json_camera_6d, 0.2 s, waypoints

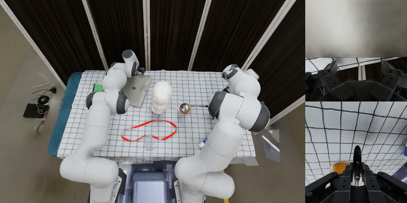R 412 26 1223, -56 59 58, 14 76 -63, 15. L -127 -255 1497, 12 19 97, -95 -25 17, 85. Camera 1184, 0 -50 -86
{"right": {"position": [0.412, 0.026, 1.223], "rotation": [0.818, 0.267, 0.510, 0.144, 0.762, -0.631], "gripper": 0.015}, "left": {"position": [-0.127, -0.255, 1.497], "rotation": [-0.275, 0.950, -0.150, -0.954, -0.250, 0.165], "gripper": 0.085}}

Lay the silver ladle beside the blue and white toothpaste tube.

{"right": {"position": [0.419, 0.062, 1.210], "rotation": [0.808, 0.159, 0.568, 0.272, 0.754, -0.598], "gripper": 0.000}, "left": {"position": [-0.131, -0.257, 1.505], "rotation": [-0.261, 0.954, -0.145, -0.959, -0.239, 0.151], "gripper": 0.085}}
